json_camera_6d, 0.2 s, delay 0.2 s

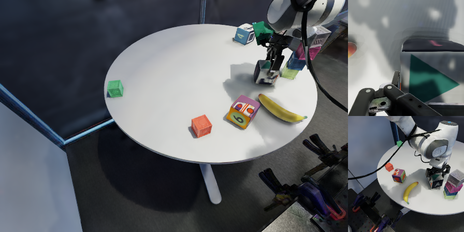R 411 -203 734, 6 63 77, 21 -76 61, 88. Camera 532, -6 -62 -79
{"arm": {"position": [0.411, -0.203, 0.734], "rotation": [-0.976, -0.122, 0.183, 0.210, -0.763, 0.611], "gripper": 0.088}}

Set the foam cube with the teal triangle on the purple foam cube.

{"arm": {"position": [0.407, -0.202, 0.748], "rotation": [-0.976, -0.133, 0.172, 0.210, -0.776, 0.595], "gripper": 0.035}}
